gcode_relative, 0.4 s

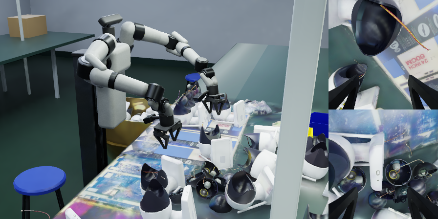R 407 -325 212, 6 15 -99, 28 94 16, 63. L 500 89 211, 15 -9 -98, -79 59 -17, 63. Camera 860 -1660 869, -32 89 -34, 94 34 0

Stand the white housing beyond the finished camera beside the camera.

T1 G91 G1 X0.0 Y0.0 Z0.0 A0.0 B0.0 C0.0 S63.9
T2 G91 G1 X39.8 Y-77.7 Z0.9 A-0.4 B0.0 C-10.6 S63.9
